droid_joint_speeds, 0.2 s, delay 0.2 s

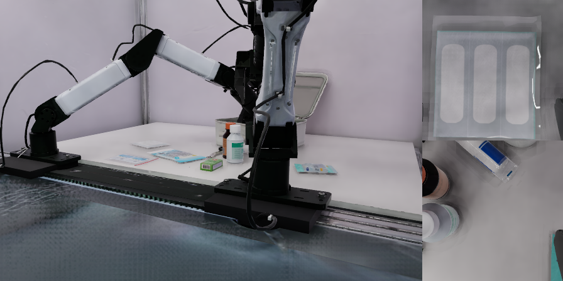R joints 23 58 45 -26 0 0, 275 -189 181, 71 31 -63, 40 -92 0, 86. L joints -44 149 124 -15 -22 -15, 507 -116 54, 78 -25 -58, -32 -95 -2, 85. Camera -570 -490 237, 87 46 -19, 47 -88 0

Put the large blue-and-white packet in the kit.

[0.00, 0.00, 0.00, 0.00, 0.00, 0.00, 0.00, 0.01, -0.12, 0.20, -0.35, 0.03, 0.01, 0.00]
